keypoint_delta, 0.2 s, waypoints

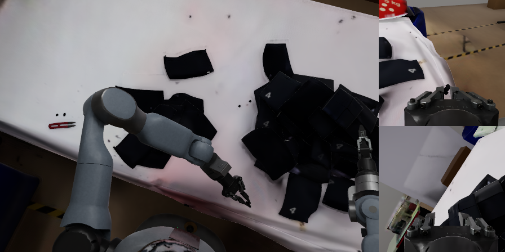R 586 926 310, 24 30 92, 43 82 -38, 45. L 219 1113 88, 63 56 -54, -65 -1 -76, 13. Camera 1228, 0 94 34, 100 0 0

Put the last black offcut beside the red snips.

R500500500499496503502503499 L449431520506498505498498495
